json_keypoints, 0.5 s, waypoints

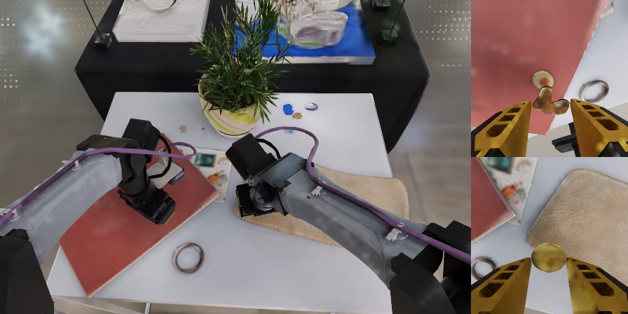R 315 -18 86, 27 11 -96, 26 -96 -4, 45. L 291 221 83, 2 0 -100, -51 -86 -1, 53. Camera 47 -6 728, 51 6 -86, 6 -100 -4
{"right": {"points": [282.6, -30.7, 200.7, 306.4, 13.5, 87.0, 323.2, -48.8, 84.7]}, "left": {"points": [289.0, 220.9, 202.5, 272.4, 189.3, 82.3, 309.7, 252.1, 82.8]}}

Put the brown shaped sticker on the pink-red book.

{"right": {"points": [307.8, 64.8, 189.9, 330.7, 104.2, 75.6, 351.2, 54.2, 75.3]}, "left": {"points": [343.6, 317.3, 193.4, 325.3, 287.8, 73.8, 358.8, 345.3, 73.1]}}
